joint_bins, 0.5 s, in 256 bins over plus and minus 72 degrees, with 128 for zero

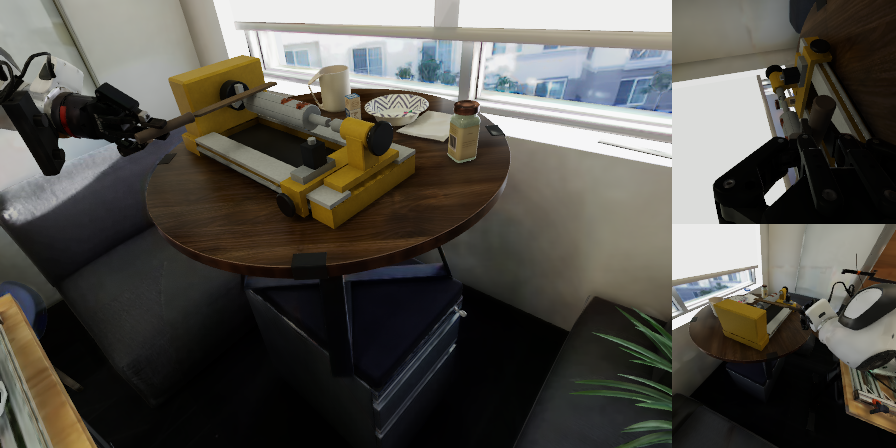R joints 30 0 13 -147 -77 94 65, 441 71 142, 55 -81 -21, 0 25 -97, 20. Camera 218 -588 370, 54 59 -60, 67 -73 -11

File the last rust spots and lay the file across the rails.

123 141 123 146 119 132 121 0
